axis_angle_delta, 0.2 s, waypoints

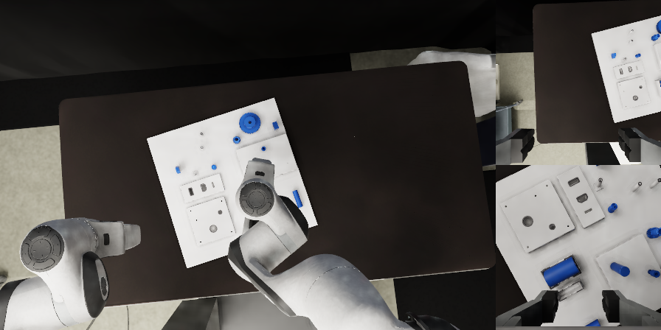R 431 0 115, 3 -1 -100, 97 -26 3, 42. L 380 350 292, 2 1 -100, -3 -100 -2, 78. Camera 402 23 1285, 10 -1 -99, -10 -99 0

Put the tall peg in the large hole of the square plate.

right position: 2.6 0.1 0.0; rotation: 0.05 0.08 -1.00 21.7; gripper: 4.2
left position: 0.0 0.0 0.0
